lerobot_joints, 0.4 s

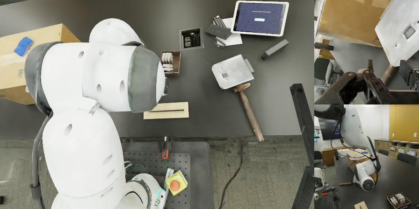R joints -15 41 15 -129 91 123 78, 478 207 172, 18 90 -39, 29 -43 -85, 46. Camera 147 -203 954, 28 20 -94, 3 -98 -20
{"j1.pos": -15.4, "j2.pos": 41.0, "j3.pos": 14.9, "j4.pos": -128.9, "j5.pos": 91.4, "j6.pos": 123.1, "j7.pos": 78.4, "grip.pos": 52}

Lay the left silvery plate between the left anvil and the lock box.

{"j1.pos": -18.8, "j2.pos": 43.4, "j3.pos": 15.5, "j4.pos": -131.7, "j5.pos": 103.8, "j6.pos": 121.8, "j7.pos": 83.1, "grip.pos": 52}
